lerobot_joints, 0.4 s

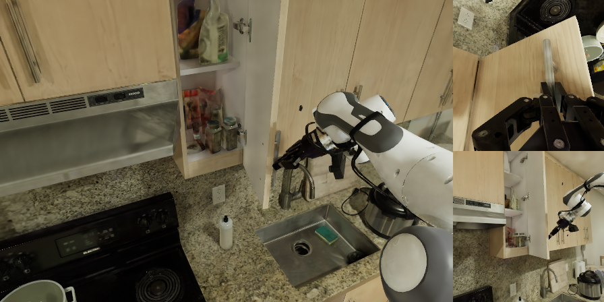R joints 25 -27 -57 -121 26 118 -83, 496 -211 725, 53 50 -69, -68 74 1, 13. Camera -134 267 1282, 75 -36 -55, -44 -90 0
{"j1.pos": 25.2, "j2.pos": -26.7, "j3.pos": -57.0, "j4.pos": -121.4, "j5.pos": 26.4, "j6.pos": 118.1, "j7.pos": -82.9, "grip.pos": 14}

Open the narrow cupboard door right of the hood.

{"j1.pos": 25.3, "j2.pos": -26.7, "j3.pos": -57.0, "j4.pos": -121.4, "j5.pos": 26.4, "j6.pos": 118.0, "j7.pos": -83.0, "grip.pos": 42}
